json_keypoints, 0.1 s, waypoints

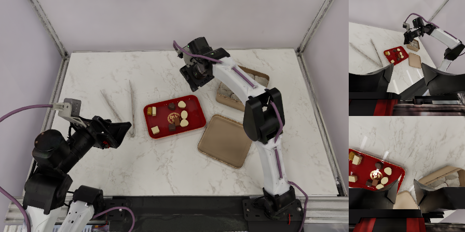R 467 -59 106, 42 25 -88, 61 -79 7, 47. L 182 193 311, 85 -51 -13, -39 -77 50, 87. Camera -169 7 955, 50 3 -86, 0 -100 -3
{"right": {"points": [417.4, -88.6, 211.3, 447.0, -32.6, 104.1, 487.6, -85.1, 108.5]}, "left": {"points": [80.4, 254.4, 327.3, 161.9, 151.9, 338.3, 203.1, 234.7, 284.6]}}

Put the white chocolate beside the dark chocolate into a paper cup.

{"right": {"points": [418.0, -58.7, 186.4, 419.9, 3.2, 78.4, 477.1, -30.7, 80.5]}, "left": {"points": [80.4, 254.5, 326.9, 161.8, 152.0, 338.5, 203.1, 234.5, 284.4]}}
